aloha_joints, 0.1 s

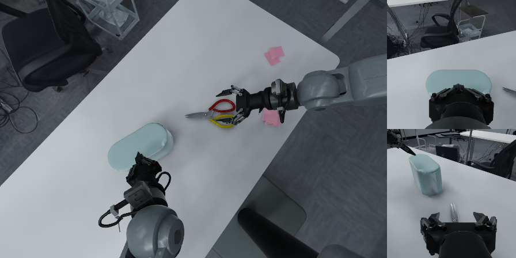R joints 29 16 -99 106 74 -2 0, 521 -221 103, 62 48 -62, 64 -76 5, 89. L joints -38 -55 94 -101 -122 7 -41, 604 73 162, 67 -19 -72, -28 -96 0, 0. Camera 444 -1 755, 14 -16 -98, -75 -66 0
[-0.664, -0.961, 1.648, -1.757, -2.133, 0.119, -0.715, 0.00, 0.499, 0.275, -1.726, 1.857, 1.291, -0.031, 0.004, 1.00]

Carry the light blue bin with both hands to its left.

[-0.664, -0.961, 1.648, -1.757, -2.133, 0.119, -0.715, 0.00, 0.452, 0.493, -1.707, 1.767, 1.368, 0.023, 0.045, 1.00]
